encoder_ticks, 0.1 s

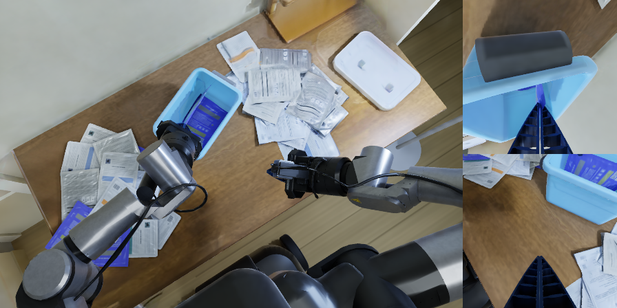R joints 53 -95 -8 -134 109 -5 64, 253 -264 126, 48 48 -74, 79 -60 12, 0. L joints -81 19 -73 -80 -137 -61 67, 488 -125 139, 51 -28 -82, 81 48 34, 1. Camera 191 -97 1009, 18 -11 -98, -53 -85 0
2647,967,1956,518,3287,1991,2774,0,1129,2260,1213,1139,485,1349,2809,1

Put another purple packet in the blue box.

2647,967,1956,518,3287,1991,2774,0,1125,2260,1214,1139,488,1346,2816,22
